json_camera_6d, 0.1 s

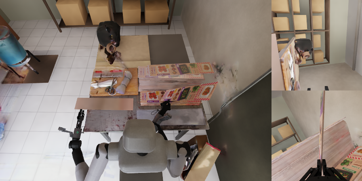R 270 83 1140, 54 -81 23, 79 58 20, 2. L -450 175 1176, 8 -93 36, 0 -36 -93, 33. Camera 1222, -2 -52 -86
{"right": {"position": [0.270, 0.083, 1.140], "rotation": [0.298, -0.069, -0.952, 0.786, 0.584, 0.203], "gripper": 0.002}, "left": {"position": [-0.450, 0.175, 1.176], "rotation": [-0.997, -0.074, 0.024, 0.005, -0.363, -0.932], "gripper": 0.033}}

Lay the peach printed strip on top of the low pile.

{"right": {"position": [0.263, 0.089, 1.155], "rotation": [0.523, -0.052, -0.851, 0.701, 0.594, 0.395], "gripper": 0.000}, "left": {"position": [-0.473, 0.184, 1.191], "rotation": [-0.996, -0.072, 0.045, -0.013, -0.396, -0.918], "gripper": 0.034}}
